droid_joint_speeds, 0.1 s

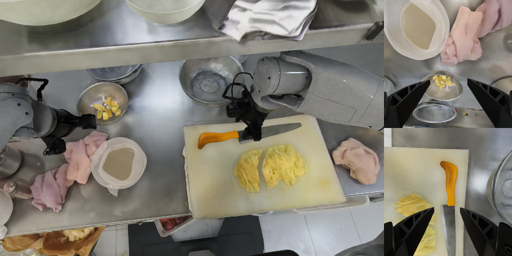R joints 10 -37 -19 -105 29 44 64, 392 -157 122, 0 17 -98, 100 2 0, 54. L joints 125 27 -108 -107 40 -39 -26, 445 325 137, 33 -9 -94, 2 100 -9, 89. Camera 110 29 773, 42 -5 -91, -12 -99 0

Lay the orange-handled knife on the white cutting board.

[0.04, 0.04, 0.01, -0.06, 0.01, 0.02, 0.01, 0.00, 0.00, 0.00, 0.00, 0.00, 0.00, 0.00, 0.00, 0.00]
